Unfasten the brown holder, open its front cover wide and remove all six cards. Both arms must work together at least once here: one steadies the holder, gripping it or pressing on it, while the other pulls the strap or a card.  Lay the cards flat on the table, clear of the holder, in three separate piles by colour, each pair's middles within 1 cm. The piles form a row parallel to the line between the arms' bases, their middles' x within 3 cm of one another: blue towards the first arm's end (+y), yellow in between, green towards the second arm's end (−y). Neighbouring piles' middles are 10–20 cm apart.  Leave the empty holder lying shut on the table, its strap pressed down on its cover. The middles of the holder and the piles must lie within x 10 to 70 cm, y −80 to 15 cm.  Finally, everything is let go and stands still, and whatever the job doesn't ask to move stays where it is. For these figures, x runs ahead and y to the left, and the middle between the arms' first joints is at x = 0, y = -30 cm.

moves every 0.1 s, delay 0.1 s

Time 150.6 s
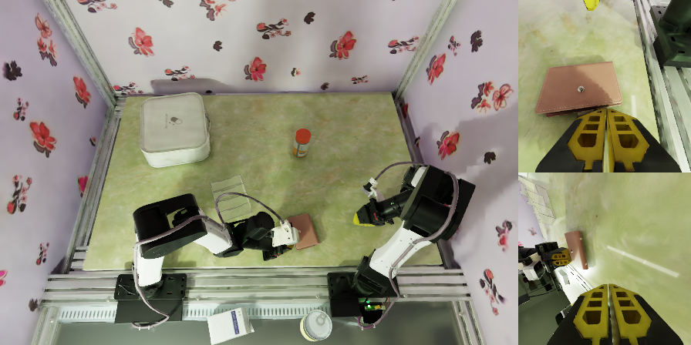C559 R574731342430571489570571509000 L527740327580559510512500401000

L500498499
hold
hold
hold
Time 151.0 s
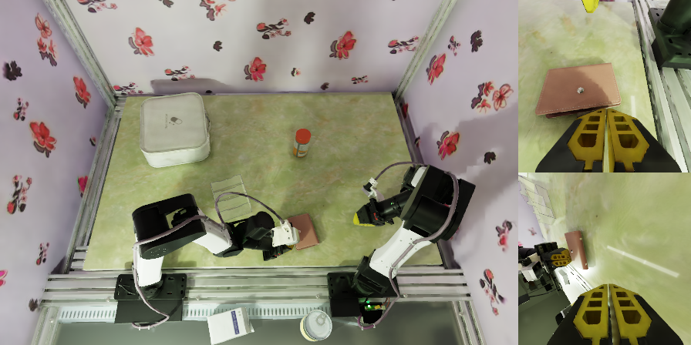C559 R574731342430571489570571509000 L527739327580559509512500401000

hold
L502501499500496498500
L504502497501492496500
L506500498501492496500
L509498501502493496500
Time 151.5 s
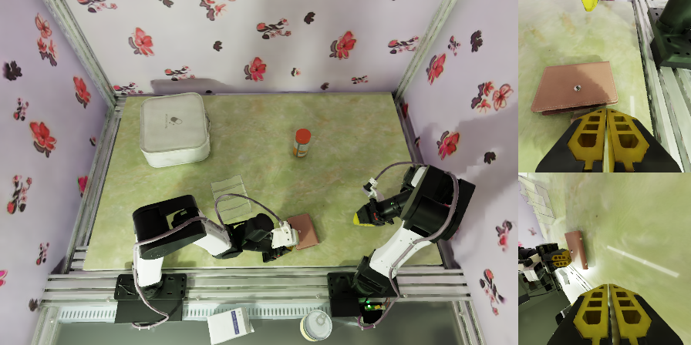C559 R574731342430571489570571509000 L527740325581559510513498401000

L508496507502494497500
L508495508502494498500
L509491508502495498500
L510486507502496498500
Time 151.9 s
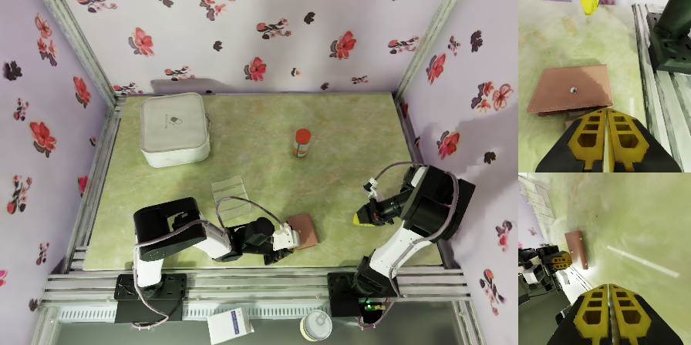C559 R574731342430571489570571509000 L527739324581557512515498401000

L513481508502497498500
L516476509502497498500
L519475511502497498500
L520478512501497499500
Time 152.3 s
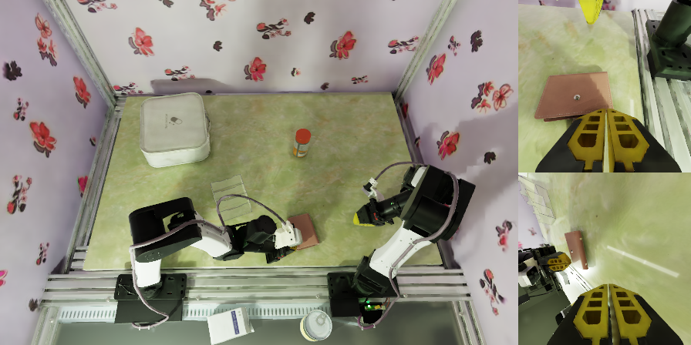C559 R574731342430571489570571509000 L530734325582556512516498401000

L515487510501497500500
L510492508501497500500
L505496507501496501500
L505496507501496500500
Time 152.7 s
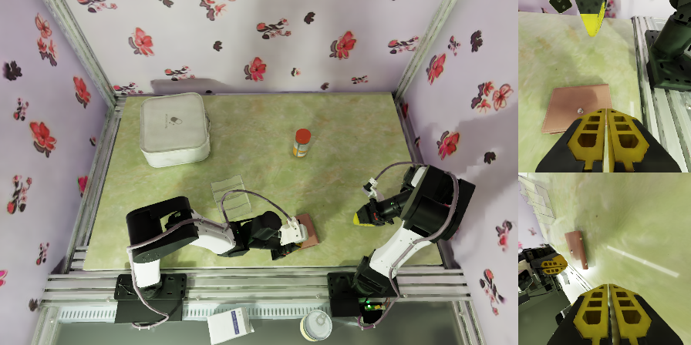C559 R574731342430571489570571509000 L532732326582557512516498401000

L506494507502497499500
L507493507502497499500
L506493507502497499500
L505495505
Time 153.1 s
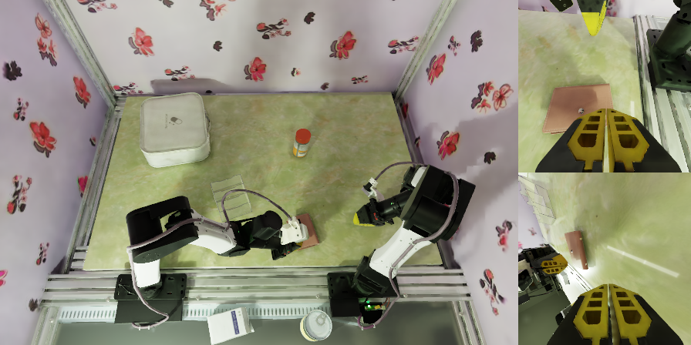C559 R574731342430571489570571509000 L533731327582556513517499401000

L502499502
hold
hold
hold
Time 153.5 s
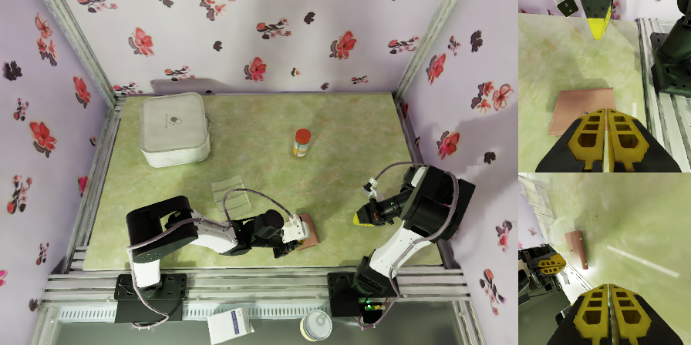C559 R574731342430571489570571509000 L534730328581556516519500402000

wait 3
L499500500493496499536
L498501500487491499536
L497501499482487499523
L496500499479485499500
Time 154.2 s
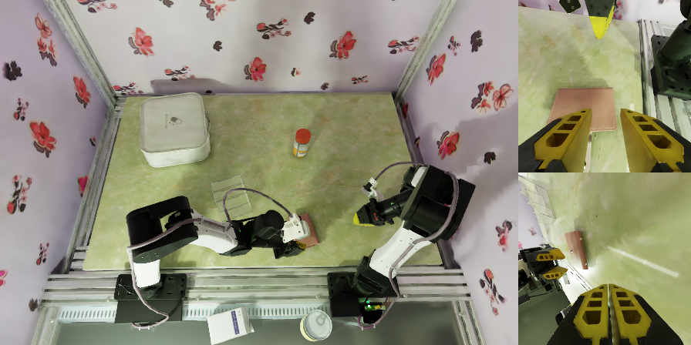C559 R574731342430571489570571509000 L534731328581557515525491403035

L496499500478484498500
L496497500478483498500
L497496501478483497500
L497496501478483497500
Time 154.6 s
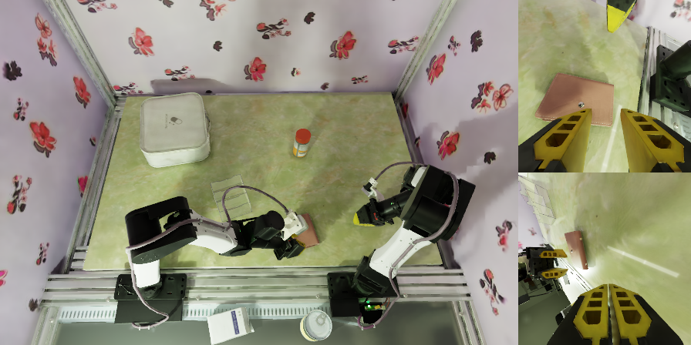C559 R574731342430571489570571509000 L532732327579559515537474411035

L497496501478482497500
L496496501478482498500
L496496501479482498500
L496496500479482498500
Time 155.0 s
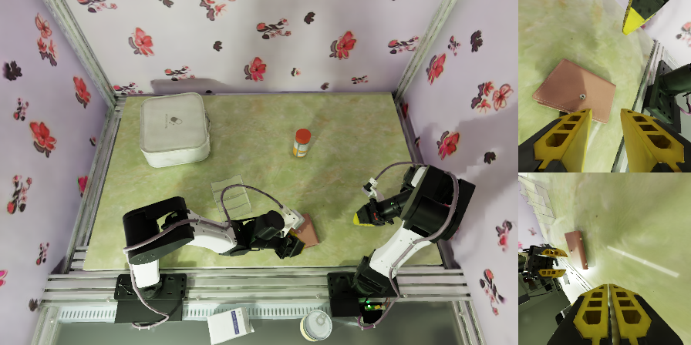C559 R574731342430571489570571509000 L532732327578561516550455426035

L496497500479482498500
L496498500479481498500
L496497501479481498500
L496497501479481498500
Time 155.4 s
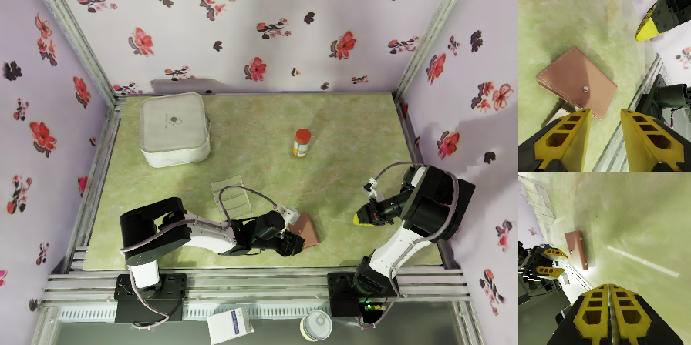C559 R574731342430571489570571509000 L531732327576563516561441447035

L496497501479481497500
L495498501479480497500
L495498501480480498500
L495499501480480498500
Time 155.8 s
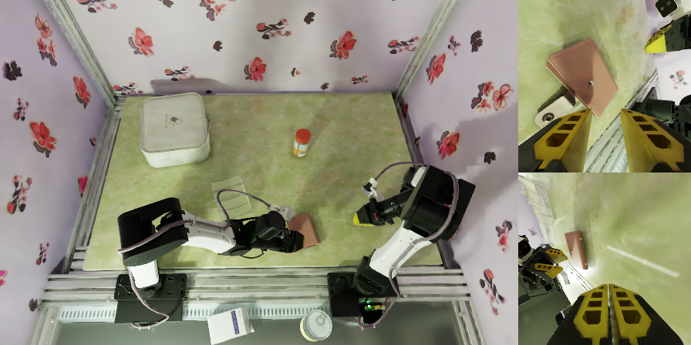C559 R574731342430571489570571509000 L530731327574565517567430475035

L495499501480480498500
L495500501480480498500
L496502501481481498500
L497504501481481498500
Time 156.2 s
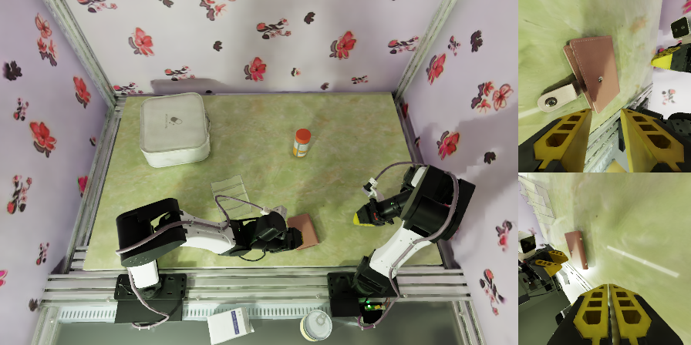C559 R574731342430571489570571509000 L529732327572567518568427499035

L499509502487486498500
L500513502492491499500
L500514502497495500500
L502515503499497501500
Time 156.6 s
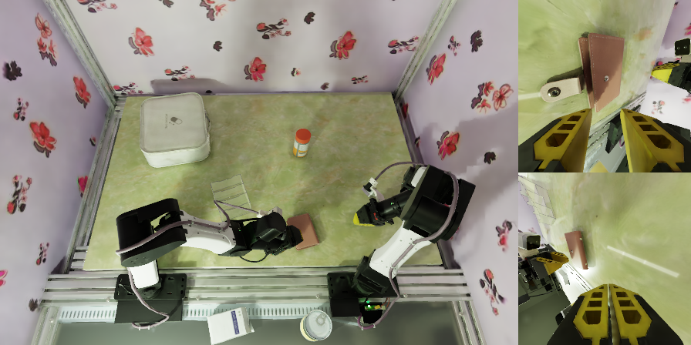C559 R574731342430571490570571509000 L529733327571567518565426518035

L505514503
L505512504
L507508504
L508506504
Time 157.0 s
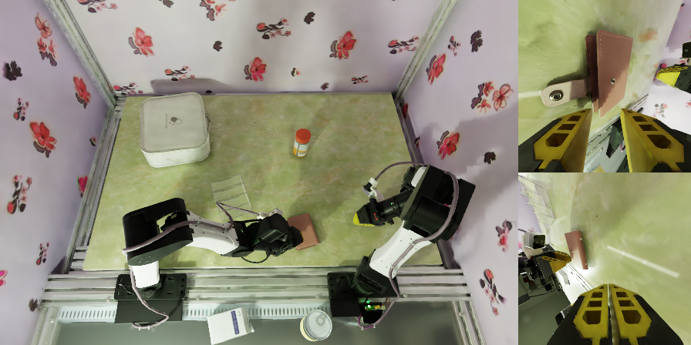C559 R574731342430571490570571509000 L530735327570569518566427519035

L510506505
L510507505
L506509504
L503509503
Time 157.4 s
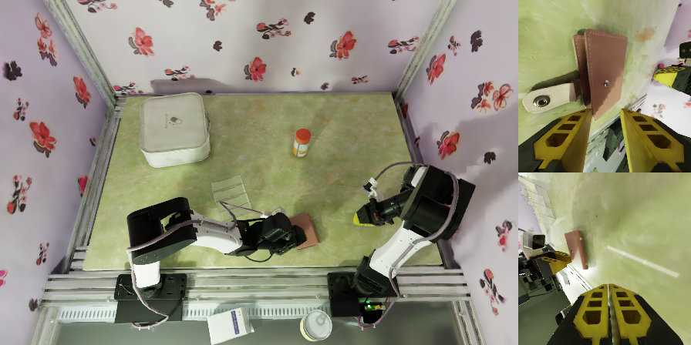C559 R574731342430571490570571509000 L533734328571568519565426519035

L501509502
L501508502
L501508502
L501508502
L501507502
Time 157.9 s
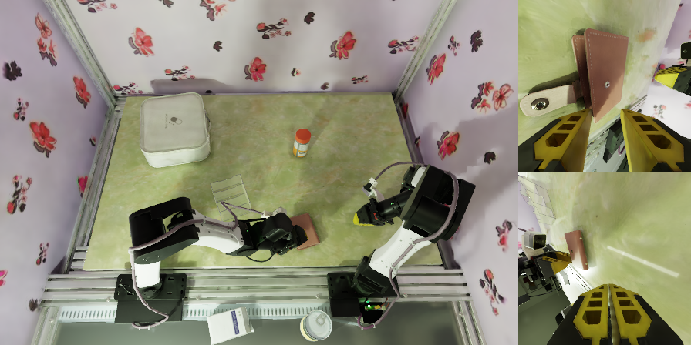C559 R574731342430571490570571509000 L533735328571568519565427519035

L501503501
hold
hold
hold
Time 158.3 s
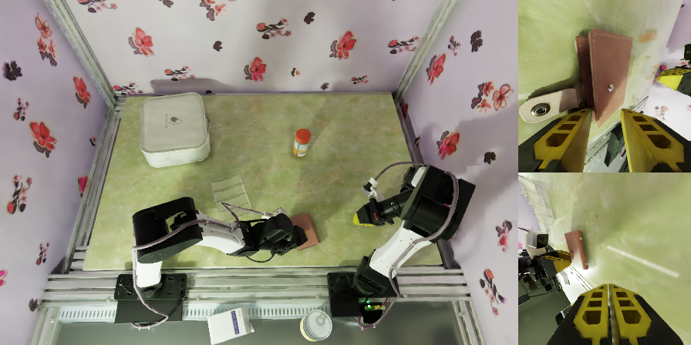C559 R574731342430571490570571509000 L533736328571568520565427519035

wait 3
L501498500
L503496501
L505491502
L506487502
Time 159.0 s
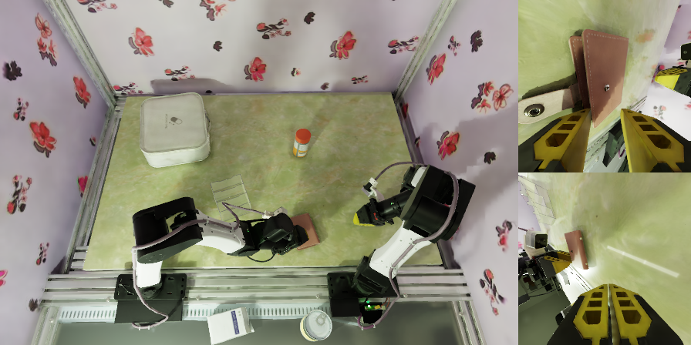C559 R574731342430571490570571509000 L534735329572567520564425518035

L506485502
L507483502
L510482504
L512481505
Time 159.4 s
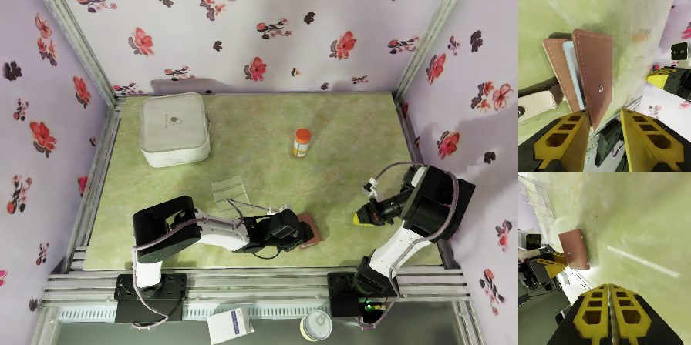C559 R574731342430571490570571509000 L539730330572566520564425518035

L516484506499501503500
L517490507499501504500
L519501508498501505500
L519510509498501507500
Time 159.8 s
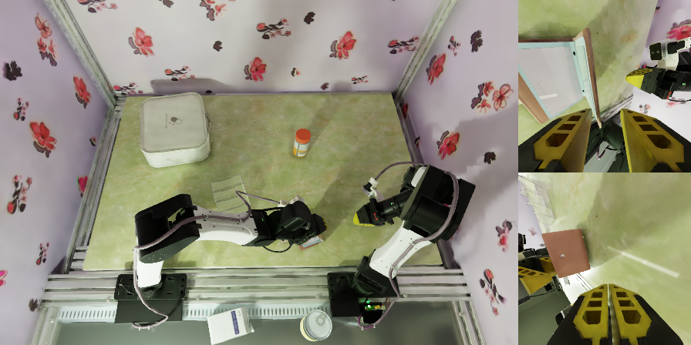C559 R574731342430571490570571509000 L548722333575563521561422517035

L520518509497501509500
L521521510497501511500
L519525509496501512500
L516530508496501514500
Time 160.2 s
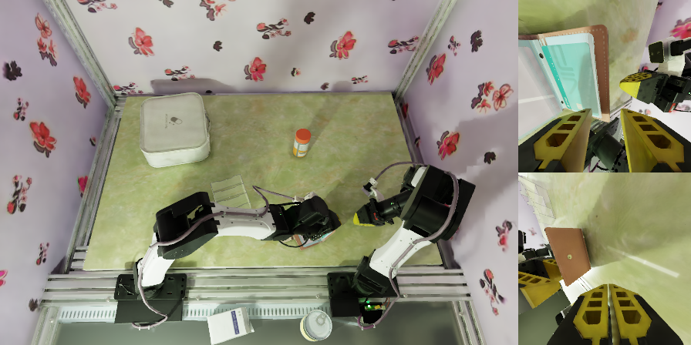C559 R574731342430571490570571509000 L559725337573566520563425518035

L510535506495501516500
L506537504495501517500
L498534502496500514500
L493530501497500512500
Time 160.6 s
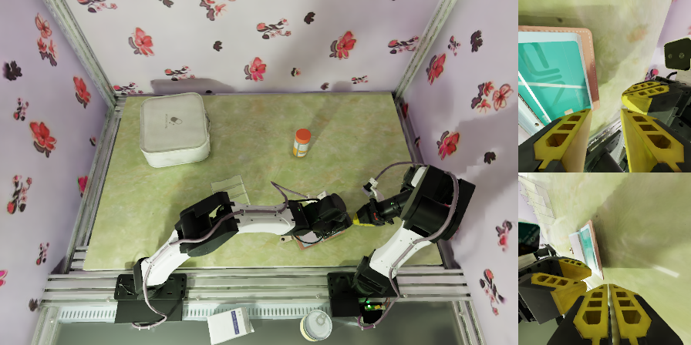C559 R574731342430571490570571509000 L566732339567572518569431520035

L488524500498500509500
L490517501498500507500
L483498500499500506500
L475483499499500506500
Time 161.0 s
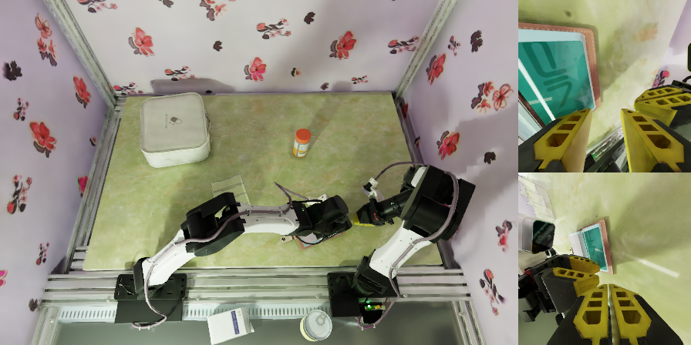C559 R574731342430571490570571509000 L565735339564575517572433521035

L465475498502504506500
L458465498506509505500
L460468497512514504500
L464478499515518504500
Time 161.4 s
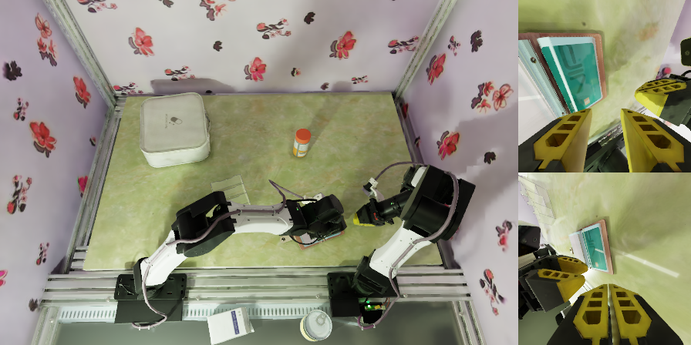C559 R574731342430571490570571509000 L559730337563576517574435516035

L466492500516520505500
L470499503517521504500
L474496503518521502500
L477490503519522500500
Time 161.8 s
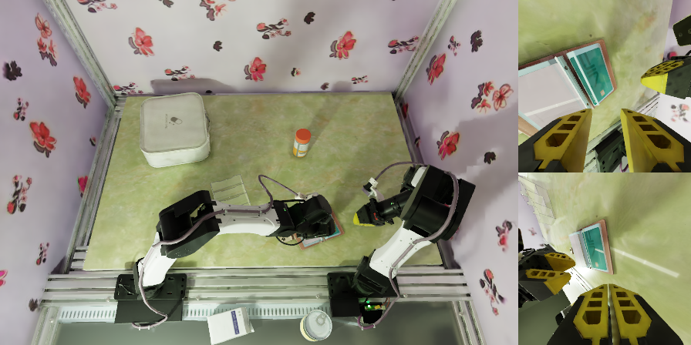C559 R574731342430571490570571509000 L549730336561578517579440490035

L479486502520522498500
L480485503520523498500
L480487503520522498500
L481489503520522499500
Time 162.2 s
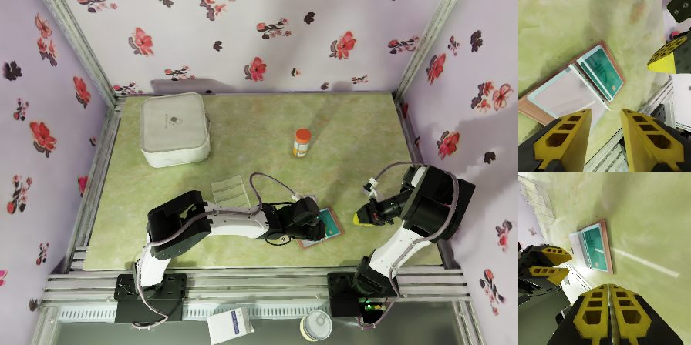C559 R574731342430571490570571509000 L543730335563575519576446464035

L480490501519522499500
L480489500519523499500
L480489500520523498500
L480489500520523498500
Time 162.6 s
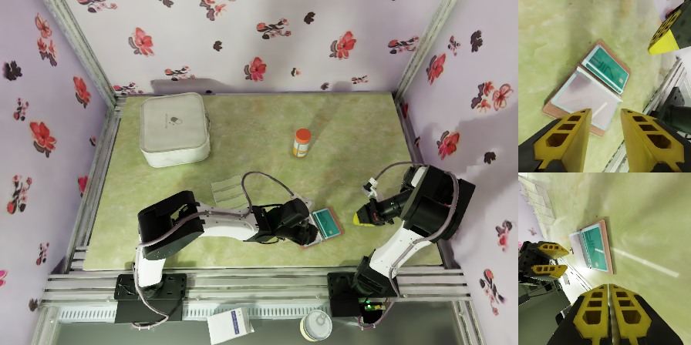C559 R574731342430571490570571509000 L538731335564574520569455444035

L481489500520522498500
L482489500520522499500
L482489500520522499500
L481490499520522499500
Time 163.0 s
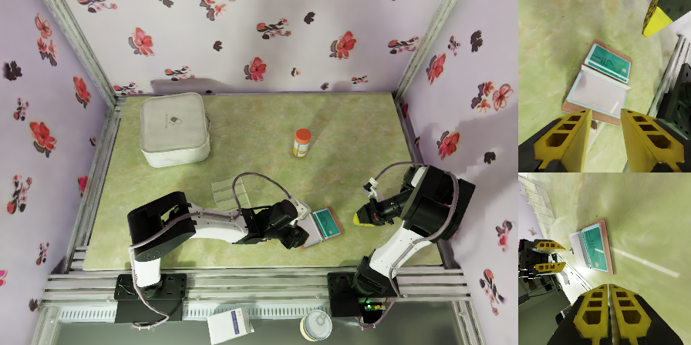C559 R574731342430571490570571509000 L532732335567572520555470422035

L486490499515517498500
L487490499514516498500
L488490499513515497500
L486491499512514498500
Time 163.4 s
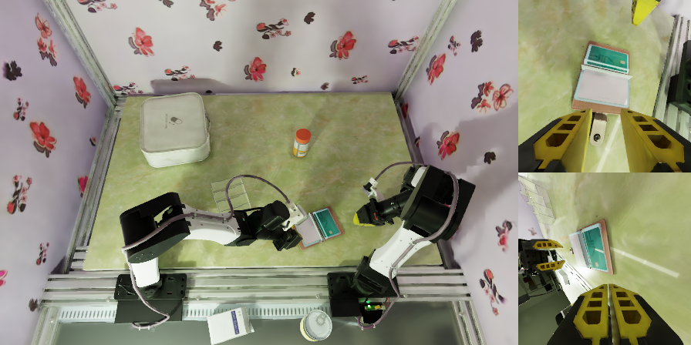C559 R574731342430571490570571509000 L529732334568570521545482413035

L489491499509511498500
L491490499509510497500
L489491498509511497500
L487492498509511498500
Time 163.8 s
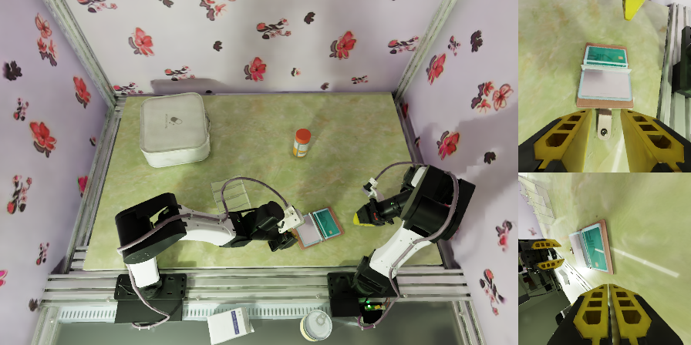C559 R574731342430571490570571509000 L526732334570568521536493407035

L487492499509511498500
L491491499507509498500
L493491499504507497500
L495491498502505497500
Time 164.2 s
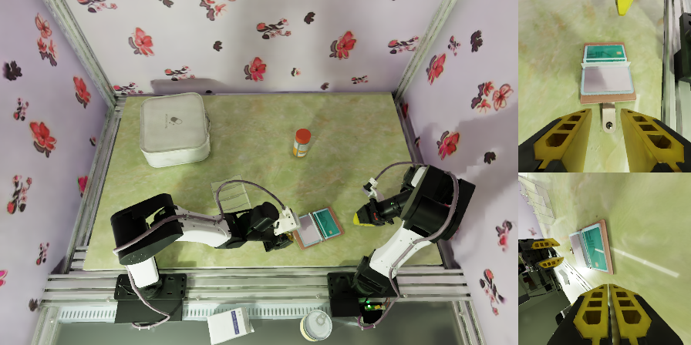C559 R574731342430571490570571509000 L524732334570568522530500404035

L495492498501504497500
L494492498500503497500
L494492498499503497500
L496493499499502498500
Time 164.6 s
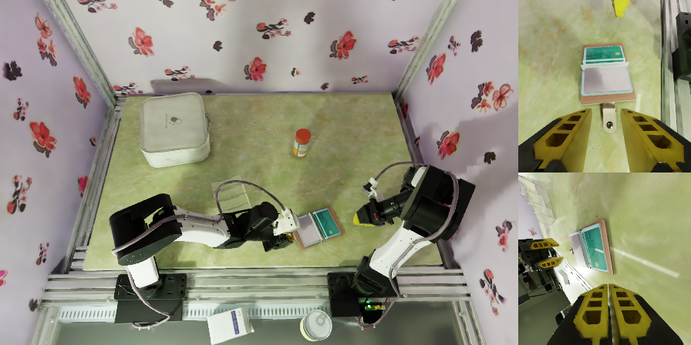C559 R574731342430571490570571509000 L523731334572566521528501404035

L499496499
L499500498
L499501498
hold
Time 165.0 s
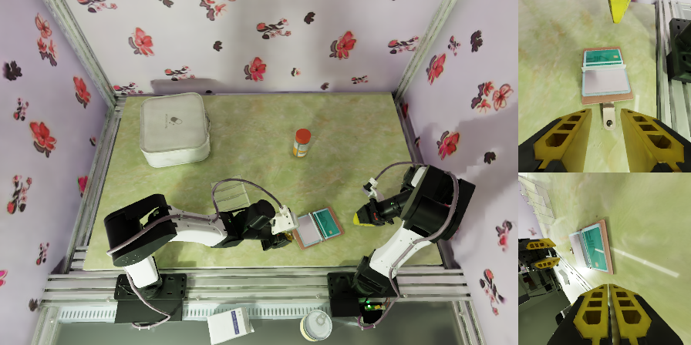C559 R574731342430571490570571509000 L523730334573565520526500404035

hold
hold
R494498500495503494540 L498510498500496500500
R489496499489505489540 L496519495500492501500
R485495499486508484540 L497524494500489501500
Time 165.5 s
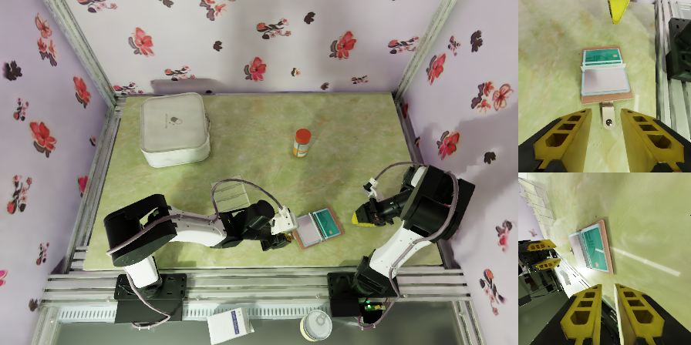C559 R573730342431571488571570505039 L522731333573565520527499404035

R485494498485510480540 L499527496500487500500
R487496496485514478540 L501524499500489500500
R488498495485516476527 L500520503500491500500
R489500496486519476511 L501515505500493500500
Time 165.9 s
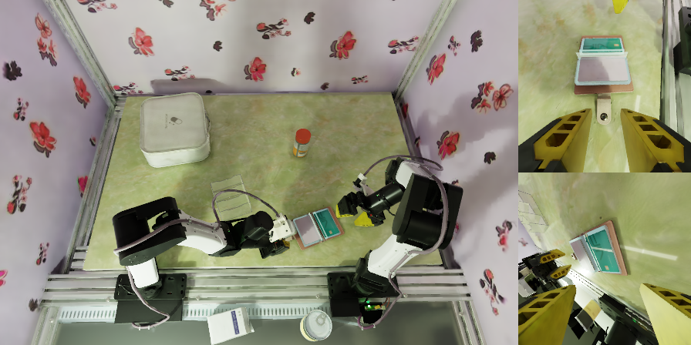C559 R566727343442580483582557491089 L521736331571566525533499406035

R490502497487521476500 L502514503500495500500
R492504499489524477500 L500517502500496501500
R493506500491525478500 L498518501500496502500
R494507502493526479500 L498516501500496502500
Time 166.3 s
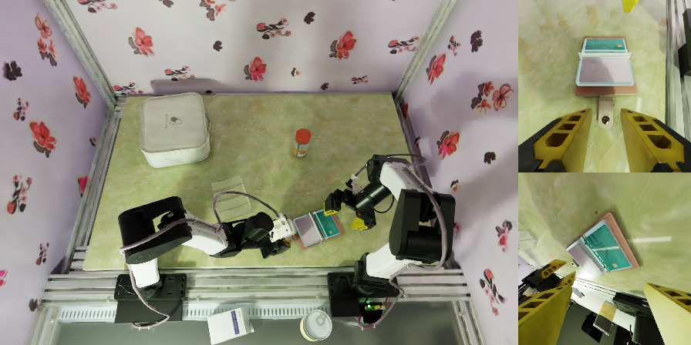C559 R560726341454587480587539470092 L522738332572564526534499406035

R495509503494527480500 L499513501500496502500
R496510504495528481500 L499512501499496502500
R496511505496528482500 L498512500499496502500
R497512507497529482500 L498513500499496503500
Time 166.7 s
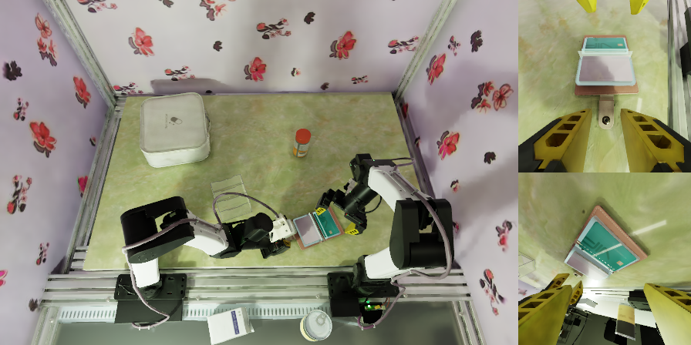C559 R555728340463591480582522447092 L522738332572564527535499406035

R497512508498529483500 L498511499499497503500
R497512509499530484500 L499506499
R496512509500530484500
R497511509502528486500
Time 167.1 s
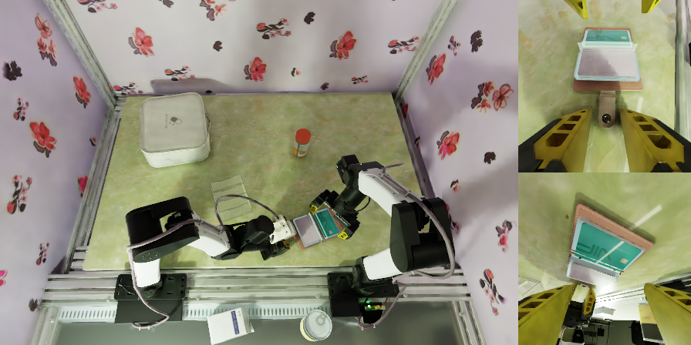C559 R552730340469593481570509429092 L522741332570565528537500407035

R498510510503526487500
R500509510504523488500
R500508511505521489500
R500508510505520490500
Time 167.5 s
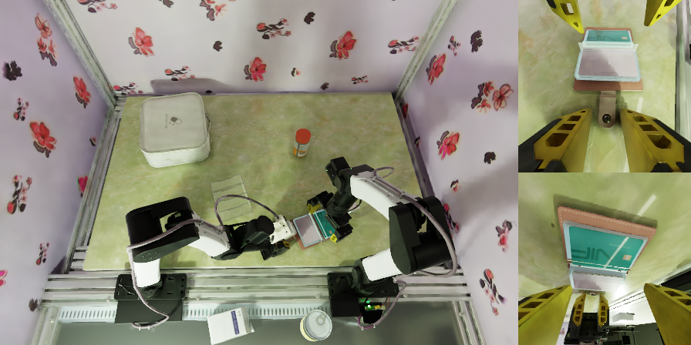C559 R549732340474595483553500415092 L522741332570565528538499407035

R500508509505519491500
R501507509505516492500
R503505509506511493500
R505503509506507494500
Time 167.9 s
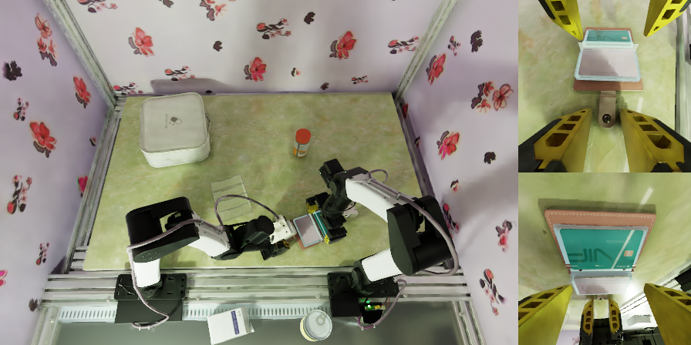C559 R546734340476596486538496407092 L522741332570565528538499407035

R506503508506503495500
R507503508506502495500
R506503507506501495500
R505502506506500496500
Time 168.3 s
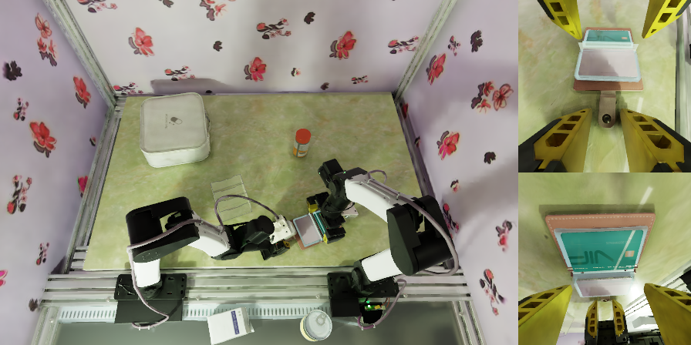C559 R547735341478597488535496406092 L522741332570565528538499407035

R504500505504500498500
R502499504503500499500
R501500502
hold
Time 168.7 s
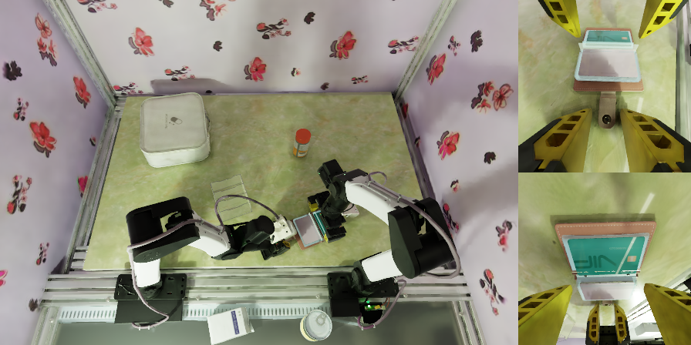C559 R548735342480598492535499406092 L522741332570565528538500407035

hold
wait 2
R498502499 L500500499500500500495
R496505498500499500500 L500499499500500500495
R494507498 L500499499500500500492
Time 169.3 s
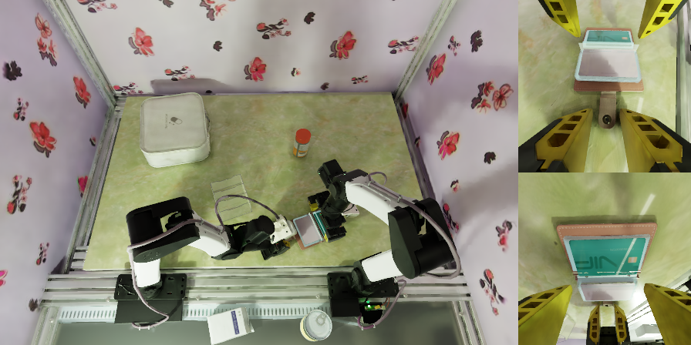C559 R548735343480598492535500406092 L522741332570565529538500407032

R493508498499498500500 L500499498500501500492
R494506500 L500499498500501500492
R495507499 L500500498500501500492
R495509498 L500499498500501500492
